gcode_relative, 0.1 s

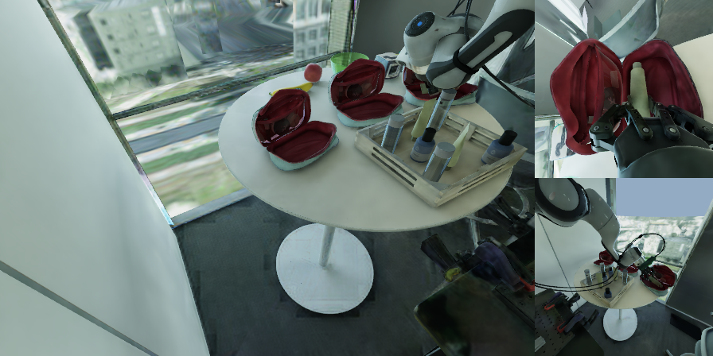R 714 -340 33, 13 -67 -73, -79 38 -49, 39. Camera 146 562 500, 67 -26 -70, -43 -90 -8

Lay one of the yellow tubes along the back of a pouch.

G91 G1 X-0.2 Y-0.2 Z-0.4 A0.1 B0.1 C0.2 S54.4
